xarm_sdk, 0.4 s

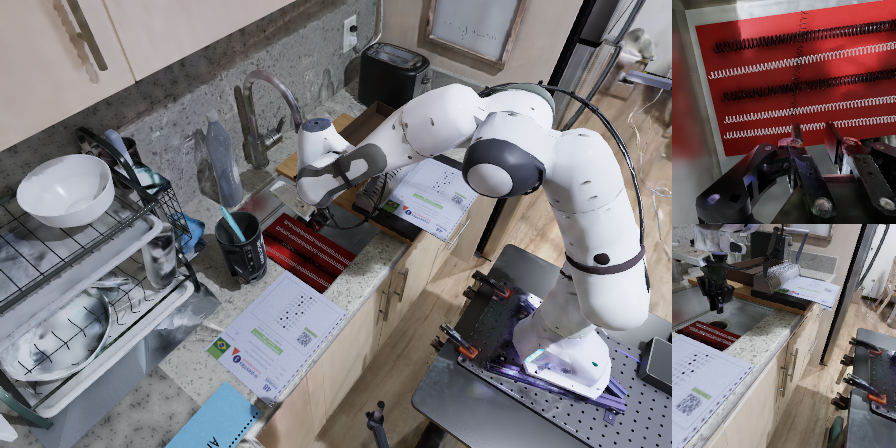R 661 73 148, 2 8 -100, 99 -14 0, 27. Camera 157 654 1074, 38 -52 -77, -81 -59 0
arm.set_servo_cartesian([661.2, 72.9, 148.0, 179.7, -4.7, 82.1])
arm.set_gripper_position(263)

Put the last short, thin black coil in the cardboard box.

arm.set_servo_cartesian([661.9, 117.3, 76.1, 180.3, -6.1, 76.1])
arm.set_gripper_position(256)
